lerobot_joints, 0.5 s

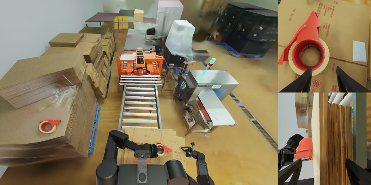R joints 24 45 -16 -75 -128 27 82, 235 -424 973, 45 87 -21, -1 -23 -97, 77. L joints 54 -6 -94 124 49 26 -67, 184 -158 1069, 1 -62 -79, -100 0 -1, 44. Camera -73 45 2155, 67 -4 -74, -2 -100 3
{"right_j1.pos": 24.1, "right_j2.pos": 44.8, "right_j3.pos": -15.7, "right_j4.pos": -75.2, "right_j5.pos": -128.3, "right_j6.pos": 26.7, "right_j7.pos": 82.1, "right_grip.pos": 77, "left_j1.pos": 54.1, "left_j2.pos": -5.5, "left_j3.pos": -93.7, "left_j4.pos": 123.5, "left_j5.pos": 48.7, "left_j6.pos": 25.7, "left_j7.pos": -66.9, "left_grip.pos": 44}

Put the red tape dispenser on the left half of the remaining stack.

{"right_j1.pos": 24.1, "right_j2.pos": 44.8, "right_j3.pos": -15.7, "right_j4.pos": -75.2, "right_j5.pos": -128.3, "right_j6.pos": 26.7, "right_j7.pos": 82.1, "right_grip.pos": 77, "left_j1.pos": 51.4, "left_j2.pos": -3.1, "left_j3.pos": -96.3, "left_j4.pos": 116.8, "left_j5.pos": 47.7, "left_j6.pos": 23.7, "left_j7.pos": -63.1, "left_grip.pos": 45}
